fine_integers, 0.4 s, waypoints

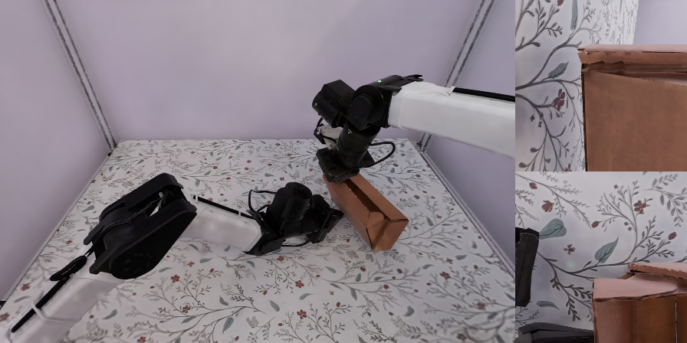R 384 -153 162, 34 4 -94, 32 -95 7, 1. L 366 -179 55, 46 -84 -29, 14 -25 96, 0. Camera -91 8 578, 77 2 -64, 2 -100 -2
38421,-15329,16166,30347,5129,5426,85,36647,-17926,5545,18161,4701,3378,0

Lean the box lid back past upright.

39155,-15364,16933,30321,4890,6047,0,36646,-17920,5103,18237,4725,3362,0
